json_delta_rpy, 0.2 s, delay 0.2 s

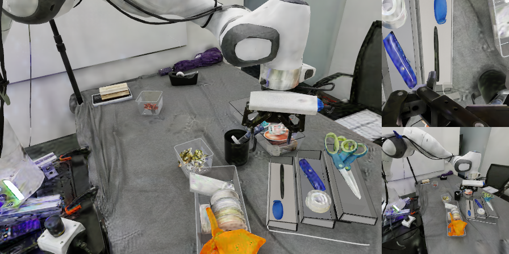R 660 -315 177, -1 0 -100, -75 66 1, 83. Camera 251 -734 618, 33 75 -57, 90 -44 -7

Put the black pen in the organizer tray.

{"done": true}
